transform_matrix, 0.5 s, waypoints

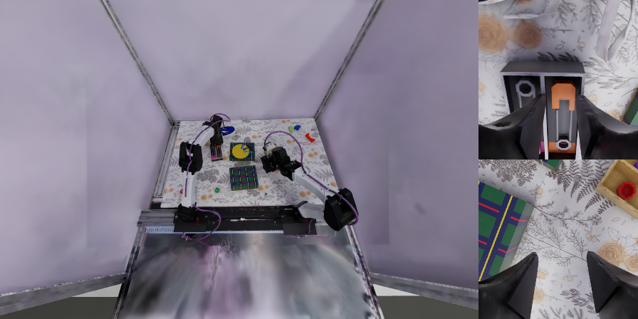R 281 -144 115, 61 36 -71, 50 -87 0, 50. L 488 184 48, 37 8 -93, 19 -98 -1, 29. Camera -169 10 958, 50 2 -86, 0 -100 -2
right matrix: 0.614 0.499 0.612 0.281 0.349 -0.867 0.356 -0.144 0.707 -0.005 -0.707 0.115; gripper: 0.050
left matrix: 0.910 0.191 0.368 0.488 0.175 -0.982 0.077 0.184 0.376 -0.006 -0.927 0.048; gripper: 0.029

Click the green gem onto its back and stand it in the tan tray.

right matrix: 0.614 0.498 0.612 0.281 0.349 -0.867 0.356 -0.144 0.708 -0.005 -0.706 0.115
left matrix: 0.922 0.148 0.358 0.447 0.164 -0.986 -0.013 0.181 0.351 0.071 -0.934 0.082; gripper: 0.050
